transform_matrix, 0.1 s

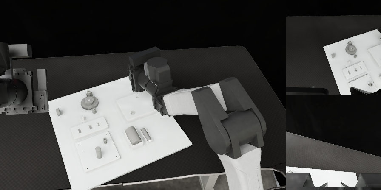R 569 -13 92, 88 43 -20, 44 -90 3, 26. L 341 255 213, 74 0 -68, -1 -100 0, 74. Camera -114 1 711, 69 -4 -72, -6 -100 0
right matrix: 0.170 0.443 0.880 0.569 0.113 -0.896 0.429 -0.013 0.979 0.026 -0.202 0.092; gripper: 0.026
left matrix: 0.676 -0.005 0.737 0.341 -0.007 -1.000 -0.001 0.255 0.737 -0.004 -0.676 0.213; gripper: 0.074

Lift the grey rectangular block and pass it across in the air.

right matrix: 0.147 0.422 0.894 0.568 0.082 -0.906 0.415 -0.041 0.986 0.012 -0.168 0.089
left matrix: 0.677 -0.005 0.736 0.341 -0.006 -1.000 -0.001 0.255 0.736 -0.003 -0.677 0.213
